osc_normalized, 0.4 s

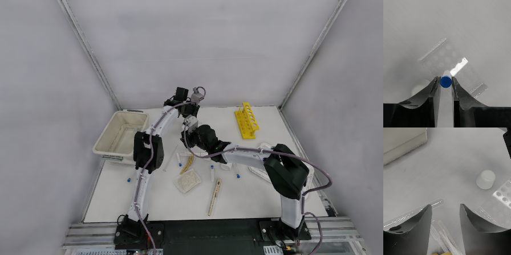R 403 115 142, 68 67 -29, 70 -71 0, 33. L 556 55 124, 49 -56 -67, -71 -70 7, 11. Camera -76 73 802, 63 0 -77, -2 -100 -2

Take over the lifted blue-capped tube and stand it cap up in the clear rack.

[-0.002, 0.002, 0.000, 0.000, 0.000, 0.000, 0.23, 0.002, -0.014, -0.027, -0.006, 0.000, 0.006, 1.00]
